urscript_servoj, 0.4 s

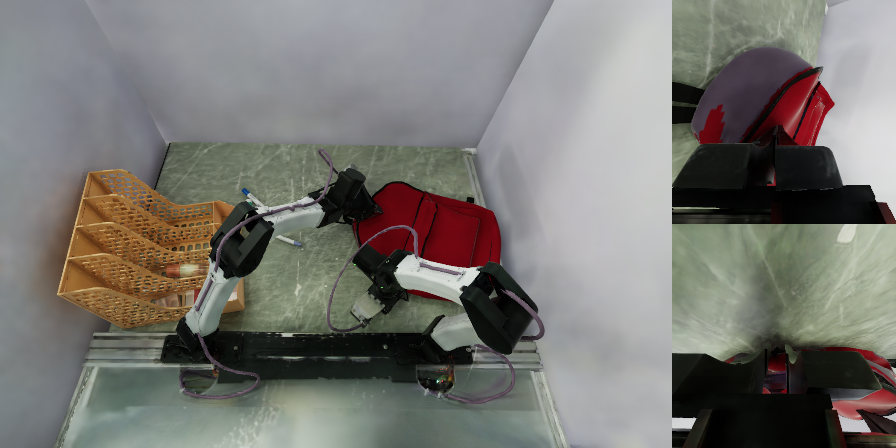R joints 46 79 35 -46 8 -91, 172 -211 18, 10 -10 -99, 69 73 0, 21. L joints -48 130 97 -1 4 -68, 393 -176 97, 51 -65 -56, 7 -61 79, 0. Camera -185 -18 960, 52 -2 -85, 0 -100 3
servoj([0.7944, 1.3762, 0.6053, -0.7955, 0.1332, -1.5922]) # right
rq_move(191) # right
servoj([-0.8376, 2.2715, 1.6866, -0.0135, 0.0723, -1.1803]) # left
rq_move(255) # left

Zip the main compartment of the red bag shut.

servoj([0.7983, 1.3770, 0.6063, -0.7987, 0.1344, -1.5911]) # right
rq_move(255) # right
servoj([-0.8361, 2.2871, 1.6648, -0.0576, 0.0604, -1.1709]) # left
